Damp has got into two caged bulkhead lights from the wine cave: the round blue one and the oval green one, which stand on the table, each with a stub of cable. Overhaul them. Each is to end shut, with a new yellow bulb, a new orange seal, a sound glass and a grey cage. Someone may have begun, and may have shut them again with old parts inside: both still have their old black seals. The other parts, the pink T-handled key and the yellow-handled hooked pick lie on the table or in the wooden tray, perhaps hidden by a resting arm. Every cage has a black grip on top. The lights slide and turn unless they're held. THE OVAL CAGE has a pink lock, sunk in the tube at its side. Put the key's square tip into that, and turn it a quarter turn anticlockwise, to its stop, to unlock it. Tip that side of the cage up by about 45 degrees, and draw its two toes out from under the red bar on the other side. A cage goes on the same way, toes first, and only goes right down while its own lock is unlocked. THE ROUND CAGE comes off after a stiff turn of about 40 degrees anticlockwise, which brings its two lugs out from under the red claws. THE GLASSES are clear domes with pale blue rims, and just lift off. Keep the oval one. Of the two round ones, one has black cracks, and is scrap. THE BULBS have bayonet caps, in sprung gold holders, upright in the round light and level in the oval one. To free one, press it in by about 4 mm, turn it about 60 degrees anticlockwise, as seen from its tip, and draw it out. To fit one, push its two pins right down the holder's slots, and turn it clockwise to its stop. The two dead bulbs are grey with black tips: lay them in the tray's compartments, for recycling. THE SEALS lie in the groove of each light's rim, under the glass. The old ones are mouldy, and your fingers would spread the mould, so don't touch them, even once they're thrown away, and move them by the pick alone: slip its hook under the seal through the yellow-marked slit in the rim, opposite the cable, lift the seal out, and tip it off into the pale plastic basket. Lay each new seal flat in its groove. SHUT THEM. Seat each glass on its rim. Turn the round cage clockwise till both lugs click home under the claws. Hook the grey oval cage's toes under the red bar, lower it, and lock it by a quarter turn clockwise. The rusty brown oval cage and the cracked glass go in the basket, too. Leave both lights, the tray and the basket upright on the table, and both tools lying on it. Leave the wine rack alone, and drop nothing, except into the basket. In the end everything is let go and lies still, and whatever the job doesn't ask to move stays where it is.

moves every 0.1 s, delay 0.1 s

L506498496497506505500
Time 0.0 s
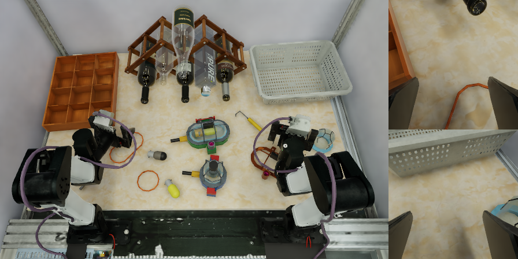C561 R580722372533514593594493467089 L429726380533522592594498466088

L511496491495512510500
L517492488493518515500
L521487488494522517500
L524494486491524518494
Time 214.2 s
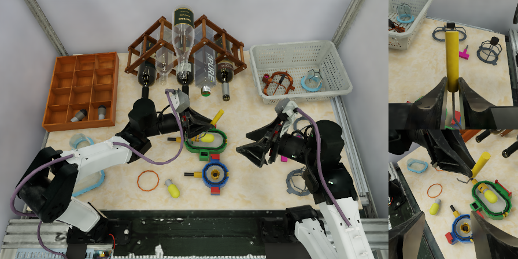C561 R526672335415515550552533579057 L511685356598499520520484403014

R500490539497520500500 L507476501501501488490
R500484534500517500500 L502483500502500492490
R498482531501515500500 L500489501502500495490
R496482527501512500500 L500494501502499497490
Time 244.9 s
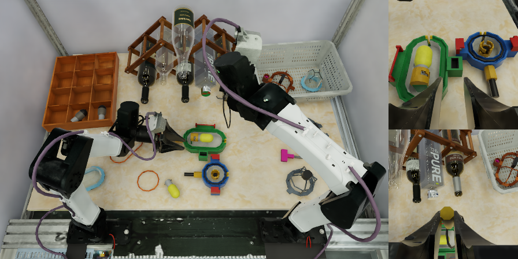C561 R525658380504541591599513489014 L487718352599514492492497400027

R527486514497492499490 L509499474502496499500
R533485518497492500490 L510504465501496499500
R529485515499493500490 L509500473502497499500
R526487514500492500490 L508500480504496498500
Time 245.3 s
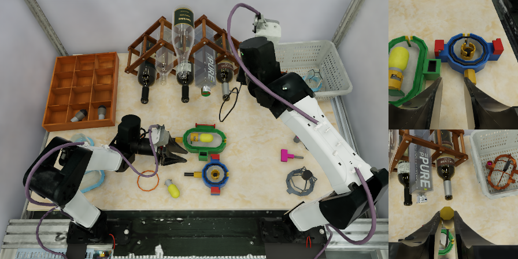C561 R536656386502544590599514490014 L489719342599515492493495400027

R524490515500490499490 L507503485504496498500
R530489519501490500490 L507511479503496499500
R527487517502493500490 L506509483503497499500
R525487518503492500490 L504505492503497499500
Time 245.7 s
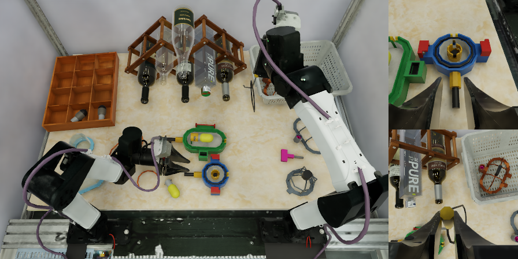C561 R547656390499547588598516492014 L491722335599514494494497400027

R522487520504490500490 L503501501503497499500
R528489525504490500490 L502500503502497499500
R526490525504492500490
R524490528505491500490 L501502499
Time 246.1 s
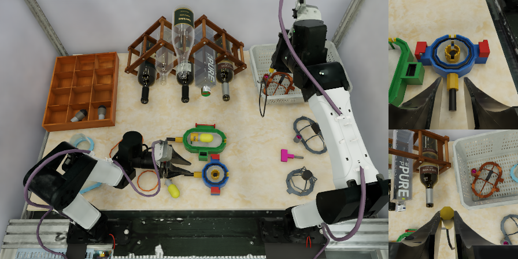C561 R558655393497547588598518494014 L492722334599514496496499400027

R522490528505490500490 L501503498
R528488531506490500490 L500503498
R525487528506492499490 L500502499
R526488528507491499490
